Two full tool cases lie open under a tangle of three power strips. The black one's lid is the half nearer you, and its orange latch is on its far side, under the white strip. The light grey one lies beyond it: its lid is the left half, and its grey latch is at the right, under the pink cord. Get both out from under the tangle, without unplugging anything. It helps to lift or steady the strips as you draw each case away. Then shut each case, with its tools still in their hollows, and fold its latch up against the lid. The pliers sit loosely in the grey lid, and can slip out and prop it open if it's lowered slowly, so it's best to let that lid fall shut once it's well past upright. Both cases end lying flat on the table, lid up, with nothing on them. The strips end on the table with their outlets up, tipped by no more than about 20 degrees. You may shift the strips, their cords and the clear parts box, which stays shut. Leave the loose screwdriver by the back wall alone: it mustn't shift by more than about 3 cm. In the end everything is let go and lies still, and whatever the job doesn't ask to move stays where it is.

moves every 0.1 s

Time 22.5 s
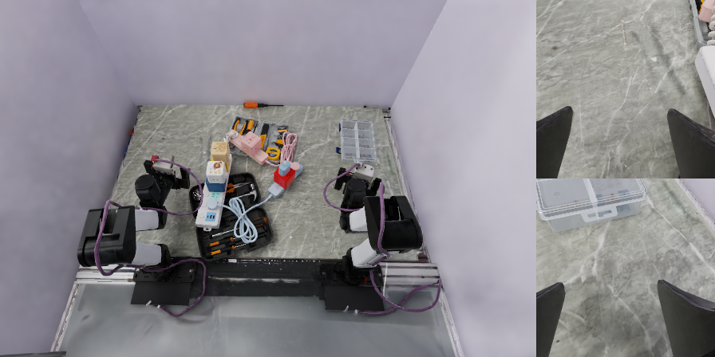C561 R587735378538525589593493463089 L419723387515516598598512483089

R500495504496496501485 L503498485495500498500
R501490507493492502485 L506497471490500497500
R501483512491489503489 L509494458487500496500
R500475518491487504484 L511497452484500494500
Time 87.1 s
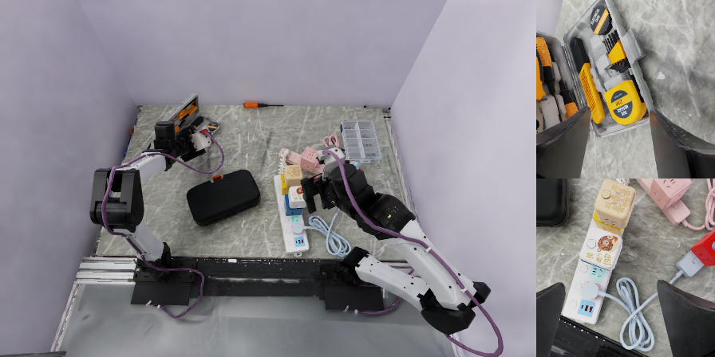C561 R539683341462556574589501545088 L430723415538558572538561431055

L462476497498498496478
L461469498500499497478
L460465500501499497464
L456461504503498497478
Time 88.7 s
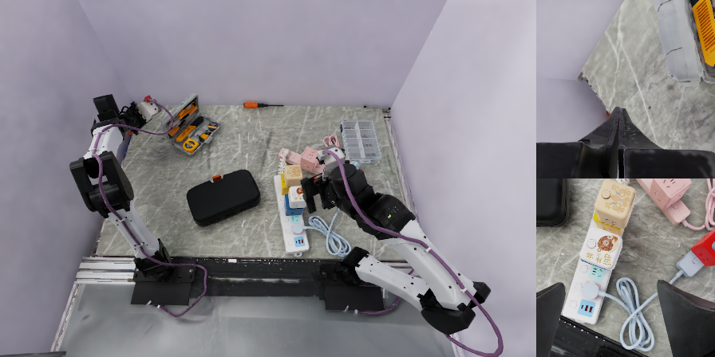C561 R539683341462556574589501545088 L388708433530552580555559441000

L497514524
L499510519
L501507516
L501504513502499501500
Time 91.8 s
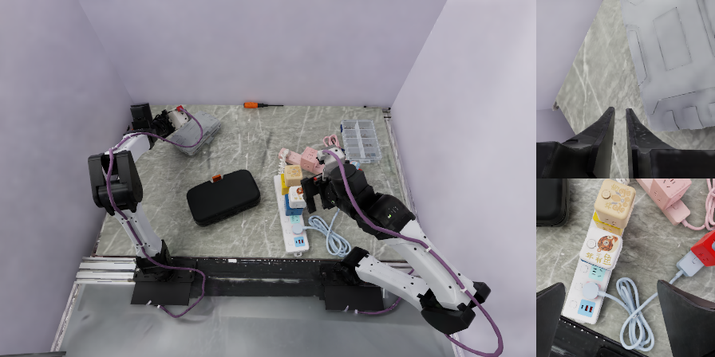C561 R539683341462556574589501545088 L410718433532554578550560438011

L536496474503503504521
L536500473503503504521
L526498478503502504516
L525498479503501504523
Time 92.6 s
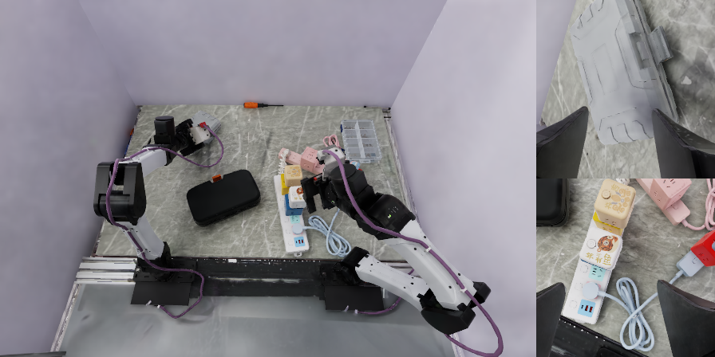C561 R539683341462556574589501545088 L429723422534556576541563435067

L512497485502501501516
L511497485
L509496486502501501500
L507496487502501501500
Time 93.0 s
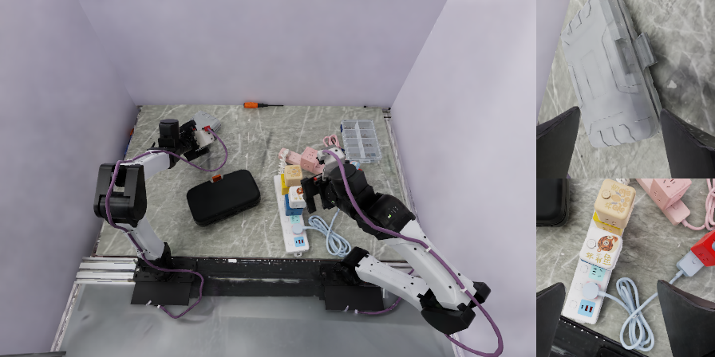C561 R539683341462556574589501545088 L432724419535557575539564434075

L507495488
L507496488501501501500
L507496488
L505495489
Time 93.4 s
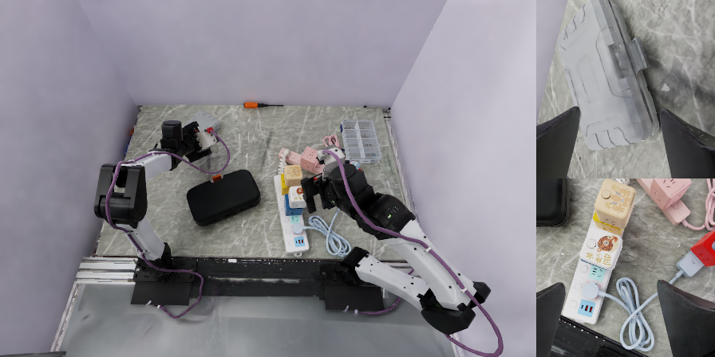C561 R539683341462556574589501545088 L435725418535557574538564433075

L503495489
L501495490
L500495491
L500495491
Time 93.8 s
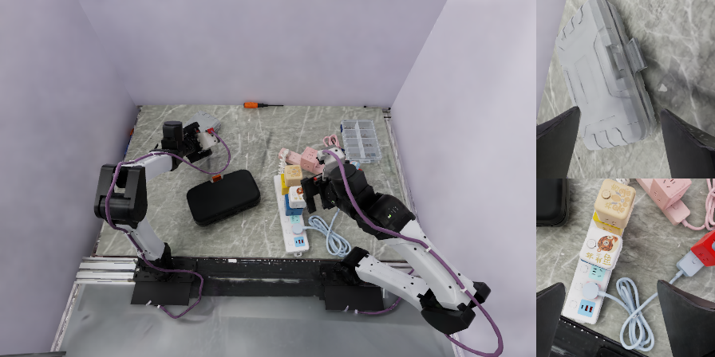C561 R539683341462556574589501545088 L435725418535557574538564433075

L500494491
L501494492
L501495496
hold
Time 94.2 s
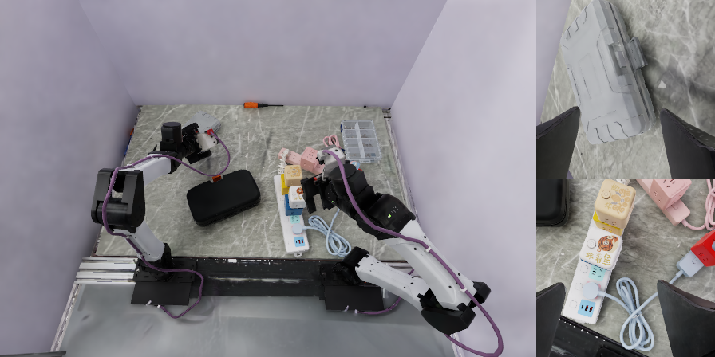C561 R539683341462556574589501545088 L435722416535556575538565434075

L500503499
L499504499
L499504500
L499503500
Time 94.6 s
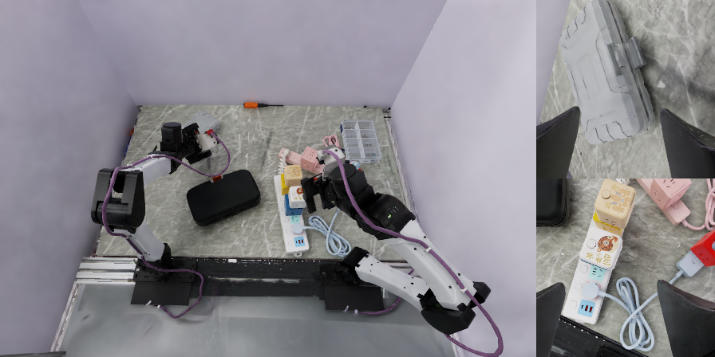C561 R539683341462556574589501545088 L435723415535556575538565434075

L499502501
L499502501
L499502500
L499502500
L499502500
L501511513501500500500
L502520525503499499500
L502520525
L503523527501499500500
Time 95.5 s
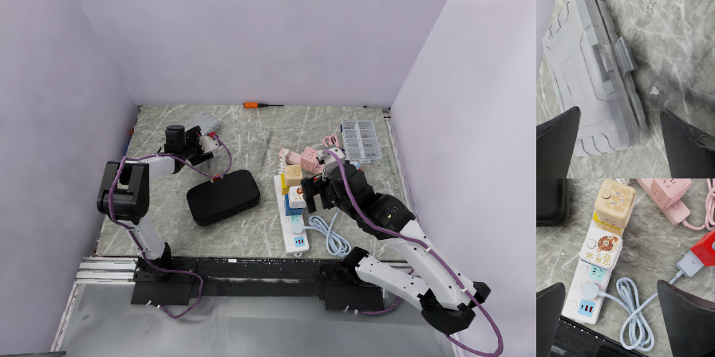C561 R539683341462556574589501545088 L435732418535558574538563433075

L505515531
L506510534504499500500
L508515531502499500500
L510510527
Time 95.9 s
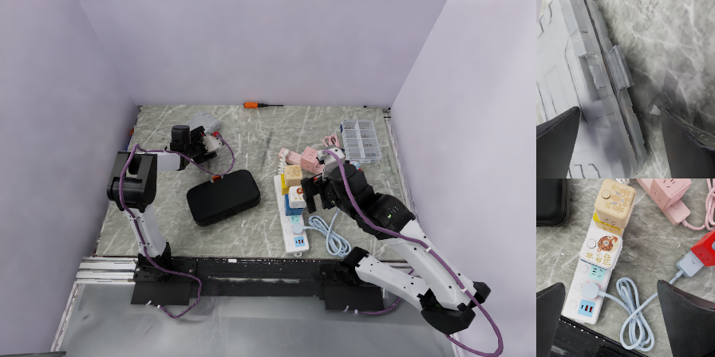C561 R539683341462556574589501545088 L436738425534558574539563433075

L512501529
L514500529
L515499528501501500500
L511500520
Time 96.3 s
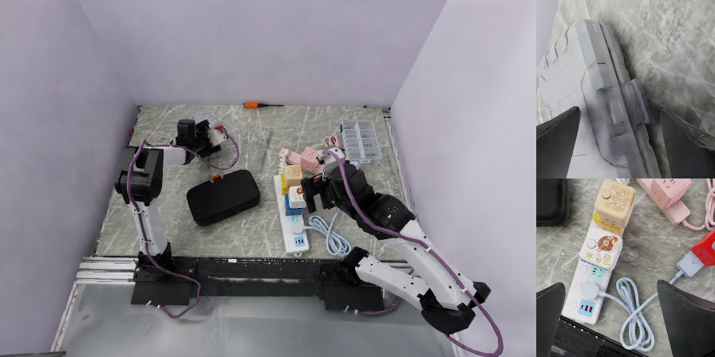C561 R539683341462556574589501545088 L440737433534555576539565435075

L507502511
L503502504498500500460
L502503503498500500460
L502502503498500500463
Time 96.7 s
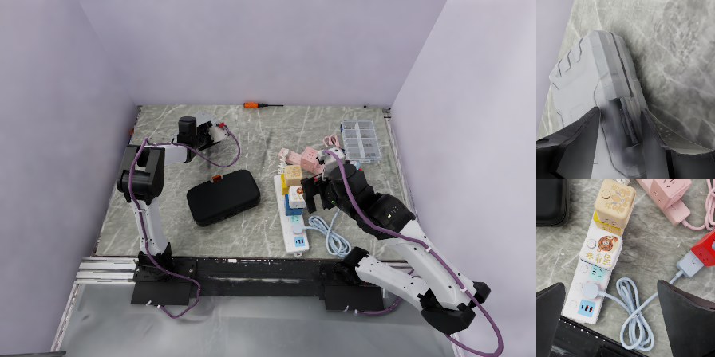C561 R539683341462556574589501545088 L441735436534553578539568437037

L503510497495500500489
L503511497495501500494
L502512496495501500500
L502512496496501500500
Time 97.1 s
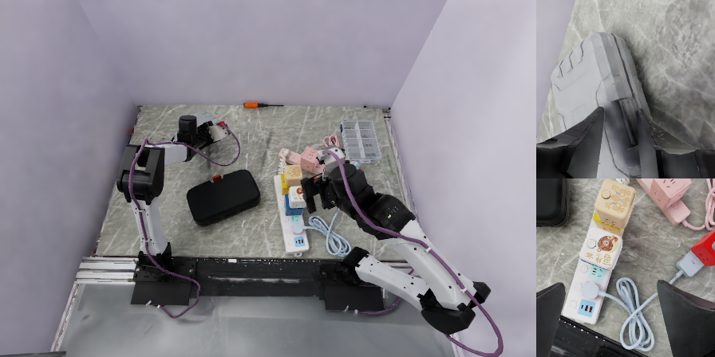C561 R539683341462556574589501545088 L441735436534553578539567437031

L502512496496501500500
L502508492494500500523
L502505488492500500523
L506488484494500500528
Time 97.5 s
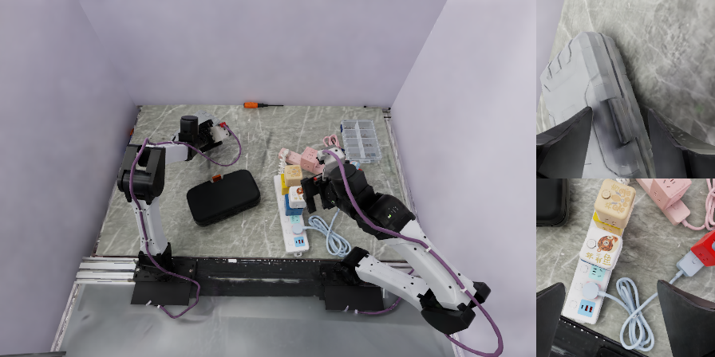C561 R539683341462556574589501545088 L442737435534557575538564434054

L508467485498501500512
L502458471499501500520
L495447461502501500513
L486439457507499499521
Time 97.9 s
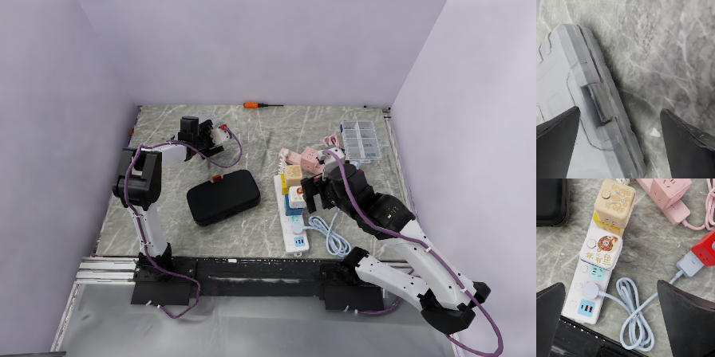C561 R539683341462556574589501545088 L443734425535564569537558427077

L479433458511498499513
L483443476512498499509
L487457491511499499500
L492471502510500499500
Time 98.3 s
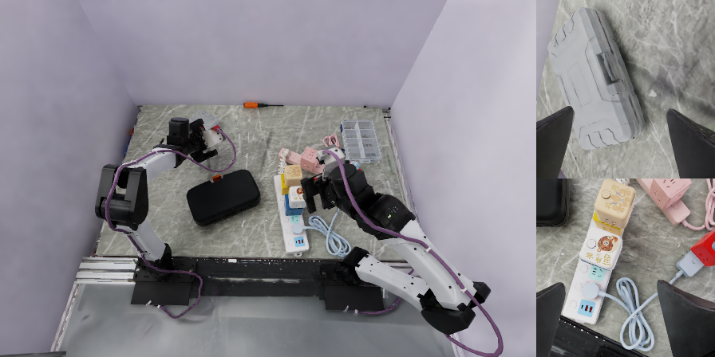C561 R539683341462556574589501545088 L440723416534562571538560430087

L495480503508500499500
L495479503508500499500
L494479504509500499500
L495479504509500500500
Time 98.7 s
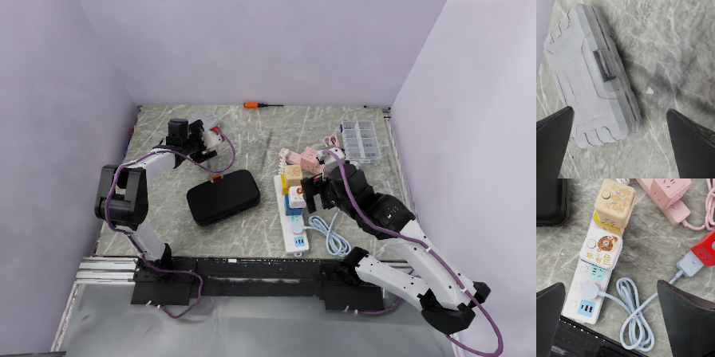C561 R539683341462556574589501545088 L438724416534562571538560430087

L497478506509500500500
L500479507508501500500
L501485506506501500500
L501495503
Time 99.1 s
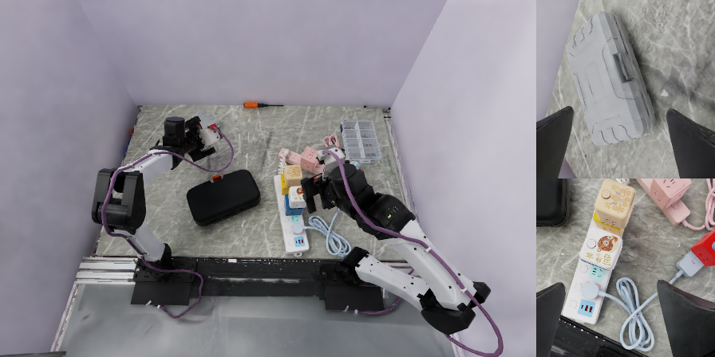C561 R539683341462556574589501545088 L438718417535556575539564434087

hold
L500502500
L500503499
L500503499
L500503499
L500503499
L500503499
L500503499
L500503499
L500503499
L500503499
L500503499
L500503499
L499503499
L499503499
L499502499
L500502500
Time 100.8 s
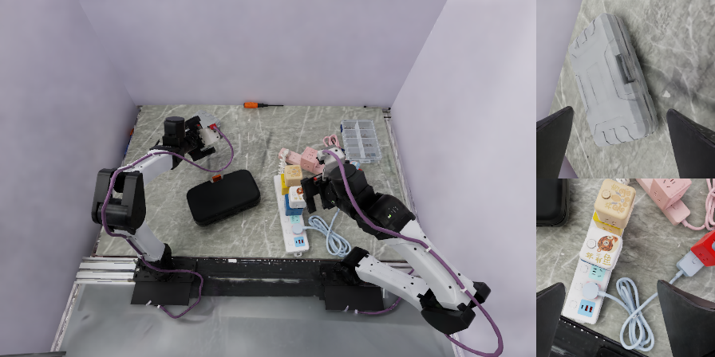C561 R539683341462556574589501545088 L438718417535556575539565434087

hold
hold
hold
hold
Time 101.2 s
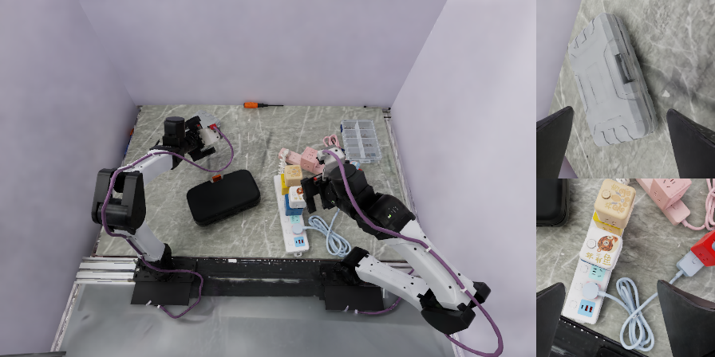C561 R539683341462556574589501545088 L438718417535556575538565434087

done
